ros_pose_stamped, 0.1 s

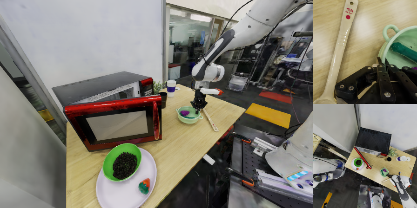R 422 -136 55, -14 35 -93, 66 73 17, 6. Camera 324 505 502, 50 -68 -54, -81 -58 -1
pose: {position: {x: 0.4222, y: -0.1357, z: 0.0552}, orientation: {x: -0.337, y: -0.922, z: -0.140, w: 0.130}}
gripper: {position: 0.0058}

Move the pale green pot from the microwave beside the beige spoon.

pose: {position: {x: 0.4155, y: -0.1340, z: 0.0470}, orientation: {x: -0.343, y: -0.918, z: -0.149, w: 0.129}}
gripper: {position: 0.0000}
